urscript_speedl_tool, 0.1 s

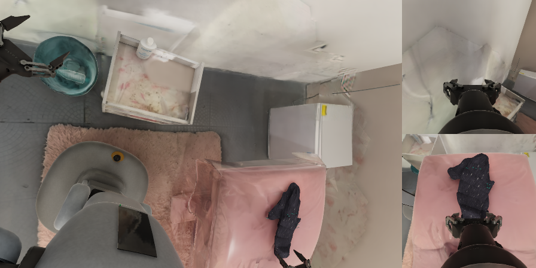R 768 741 -591, 0 95 33, 100 1 -4, 102. L -111 622 217, 64 30 70, 74 -2 -67, 103. Camera 1025, 41 91 -4, 91 -41 0

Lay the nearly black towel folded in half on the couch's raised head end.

speedl(in_tool([0.008, -0.011, -0.160, 0.03, 0.01, 0.00]), a=5) # right
rq_move(0) # right
speedl(in_tool([0.000, 0.000, 0.000, 0.00, 0.00, 0.00]), a=5) # left
rq_move(0) # left
